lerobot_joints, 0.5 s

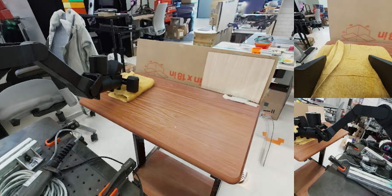R joints 16 146 92 38 5 2, 638 169 32, 94 19 -29, 19 -98 -1, 86. Camera 205 -332 341, 62 57 -53, 64 -76 -6
{"j1.pos": 16.1, "j2.pos": 146.5, "j3.pos": 91.6, "j4.pos": 38.1, "j5.pos": 4.7, "j6.pos": 1.8, "grip.pos": 100}

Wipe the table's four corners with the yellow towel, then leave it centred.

{"j1.pos": 16.9, "j2.pos": 142.0, "j3.pos": 81.1, "j4.pos": 43.4, "j5.pos": 5.5, "j6.pos": 2.1, "grip.pos": 100}
